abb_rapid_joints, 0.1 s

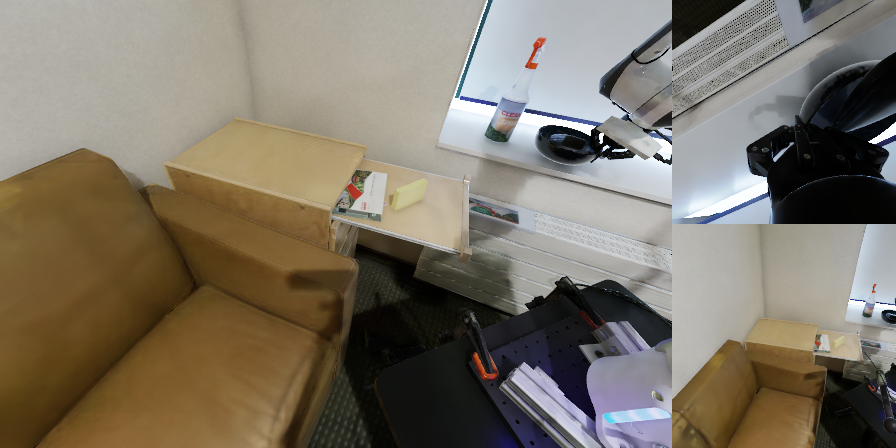R joints -41 53 -10 -87 38 159 -8, 508 -605 80, 34 -22 -91, 91 32 26, 9. Camera 62 442 484, 67 -28 -69, -34 -94 6
MoveAbsJ [-41.2,52.9,-10.1,-86.8,38.2,159.3,-7.5], vmax, fine, tool0;
g_MoveTo 8.5;

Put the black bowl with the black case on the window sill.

MoveAbsJ [-41.5,55.2,-9.5,-85.7,38.2,161.4,-8.4], vmax, fine, tool0;
g_MoveTo 0.3;
